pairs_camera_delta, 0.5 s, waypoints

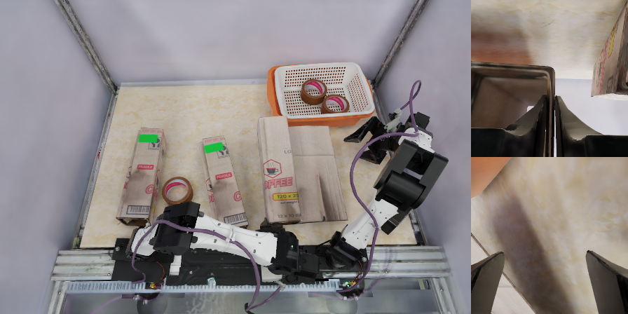R 429 -38 1025, -40 -15 91, 68 62 40, 86. L 99 200 864, 0 -8 100, -100 7 1, 7. Camera 961, -3 -49 -87

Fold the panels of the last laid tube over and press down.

R: position x=+0 y=+0 z=+0 rotation rx=+0.1 ry=+0.1 rz=-0.1 grip=+1 | L: position x=+12 y=+39 z=+49 rotation rx=-12.5 ry=-0.1 rz=-0.3 grip=-7
